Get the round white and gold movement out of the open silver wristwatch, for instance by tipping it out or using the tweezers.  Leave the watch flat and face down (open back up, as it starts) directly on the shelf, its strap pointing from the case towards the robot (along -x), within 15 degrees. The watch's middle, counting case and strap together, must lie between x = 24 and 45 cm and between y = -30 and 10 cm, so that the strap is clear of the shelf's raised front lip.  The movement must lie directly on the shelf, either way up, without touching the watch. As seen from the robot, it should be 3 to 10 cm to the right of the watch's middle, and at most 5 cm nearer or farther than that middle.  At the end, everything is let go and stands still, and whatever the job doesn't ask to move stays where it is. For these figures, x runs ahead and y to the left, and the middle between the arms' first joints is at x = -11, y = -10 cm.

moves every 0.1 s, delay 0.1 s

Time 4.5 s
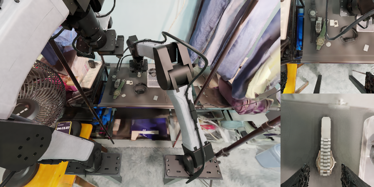C551 R494636404499591542600499505039 L468567346503588548600498496094

R500506497497501500500
R500506498497501500500
R501506498497502500500
R500505498
R500505498
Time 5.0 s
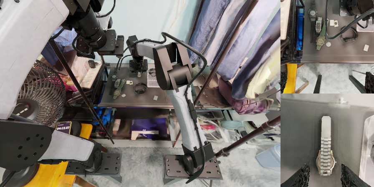C551 R494637404499591540600499505039 L468567346503588548600498496094

R500503498
hold
hold
hold
hold
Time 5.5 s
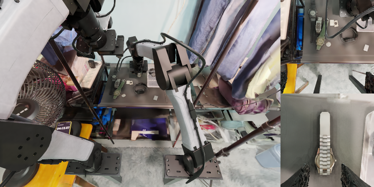C551 R494638403500592539600499503039 L468567346503588548600498496094

R500501503
R499504506499500500500
R499507506497500500500
R499510503496500500500
R500511498495500500500
R502511496495500499500
R502510497494500499500
